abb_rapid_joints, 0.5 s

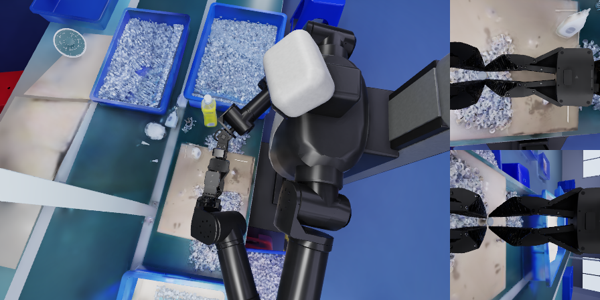R joints -11 -19 55 -101 -5 14 37, 261 207 79, 1 94 -33, 100 -2 0, 12. L joints -18 79 -43 -147 12 57 -50, 260 218 101, 0 -29 -96, -100 1 0, 13. Camera 192 299 1047, 6 -30 -95, -98 -19 0
T_ROB_R: MoveAbsJ [-11.2,-19.1,54.8,-101.0,-5.2,14.0,36.6], vmax, fine, tool0;
T_ROB_R: g_MoveTo 11.7;
T_ROB_L: MoveAbsJ [-17.9,79.0,-42.5,-147.0,11.5,57.4,-50.4], vmax, fine, tool0;
T_ROB_L: g_MoveTo 12.6;

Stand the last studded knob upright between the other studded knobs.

T_ROB_R: MoveAbsJ [-11.2,-19.1,54.8,-101.0,-5.3,13.6,36.6], vmax, fine, tool0;
T_ROB_R: g_MoveTo 27.4;
T_ROB_L: MoveAbsJ [-17.9,79.2,-42.2,-147.2,11.9,57.6,-50.4], vmax, fine, tool0;
T_ROB_L: g_MoveTo 0.0;
